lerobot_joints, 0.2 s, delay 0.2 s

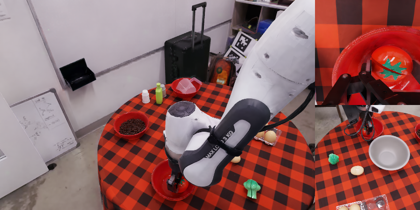R joints 18 48 0 -111 -1 159 3, 566 185 38, 1 1 -100, -27 96 0, 58. Camera 292 494 718, 59 -51 -62, -68 -73 -5
{"j1.pos": 17.7, "j2.pos": 47.5, "j3.pos": -0.5, "j4.pos": -111.4, "j5.pos": -1.2, "j6.pos": 159.3, "j7.pos": 3.1, "grip.pos": 71}

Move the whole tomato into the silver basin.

{"j1.pos": 15.1, "j2.pos": 38.0, "j3.pos": -0.8, "j4.pos": -114.4, "j5.pos": -1.0, "j6.pos": 152.2, "j7.pos": 0.3, "grip.pos": 23}
